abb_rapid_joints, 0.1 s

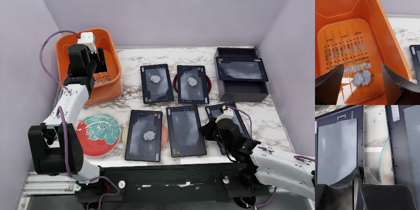R joints 38 58 9 15 16 41, 224 -150 41, 79 29 -55, 4 -90 -42, 10. L joints 1 89 67 3 0 -1, 482 318 228, 94 2 -34, 3 -100 0, 65. Camera -102 76 851, 49 -2 -87, -4 -100 0
T_ROB_R: MoveAbsJ [38.3,58.0,9.3,14.5,15.8,40.9], vmax, fine, tool0;
T_ROB_R: g_MoveTo 9.7;
T_ROB_L: MoveAbsJ [0.7,89.5,67.1,2.9,0.3,-0.8], vmax, fine, tool0;
T_ROB_L: g_MoveTo 65.3;

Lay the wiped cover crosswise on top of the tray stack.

T_ROB_R: MoveAbsJ [38.3,52.7,13.1,4.6,16.1,40.6], vmax, fine, tool0;
T_ROB_R: g_MoveTo 0.0;
T_ROB_L: g_MoveTo 65.4;
